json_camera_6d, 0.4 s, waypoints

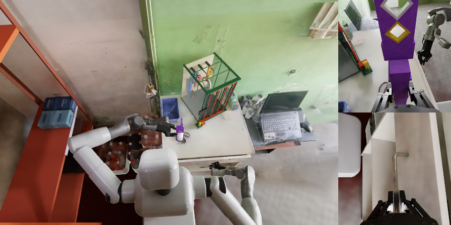R 303 396 1305, -59 9 80, -7 -100 6, 12. L 44 121 1146, 91 23 34, -2 86 -52, 30. Camera 1241, -1 -52 -85
{"right": {"position": [0.303, 0.396, 1.305], "rotation": [-0.805, 0.019, -0.593, -0.068, -0.996, 0.060], "gripper": 0.012}, "left": {"position": [0.044, 0.121, 1.146], "rotation": [0.408, -0.464, -0.786, -0.023, 0.856, -0.517], "gripper": 0.030}}

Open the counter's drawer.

{"right": {"position": [0.303, 0.413, 1.294], "rotation": [-0.804, 0.024, -0.594, -0.073, -0.996, 0.058], "gripper": 0.000}, "left": {"position": [0.043, 0.121, 1.146], "rotation": [0.398, -0.466, -0.790, -0.018, 0.857, -0.515], "gripper": 0.000}}
